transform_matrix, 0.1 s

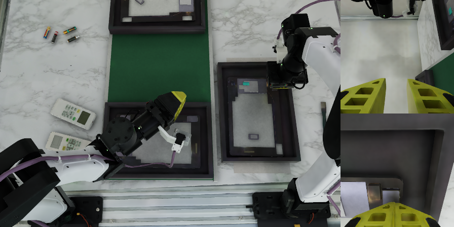R 338 -303 36, 0 -1 -100, -3 -100 1, 0. L 258 -19 166, 63 -78 -3, -1 3 -100, 20. Camera -1 -2 856, 30 2 -95, -2 -100 -3
right matrix: 1.000 -0.028 0.003 0.338 -0.027 -1.000 -0.005 -0.303 0.003 0.005 -1.000 0.036; gripper: 0.000
left matrix: -0.779 -0.009 0.627 0.258 -0.627 0.029 -0.779 -0.019 -0.011 -1.000 -0.029 0.166; gripper: 0.020

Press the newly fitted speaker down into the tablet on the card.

right matrix: 1.000 0.007 0.026 0.340 0.007 -1.000 -0.005 -0.299 0.026 0.005 -1.000 0.080
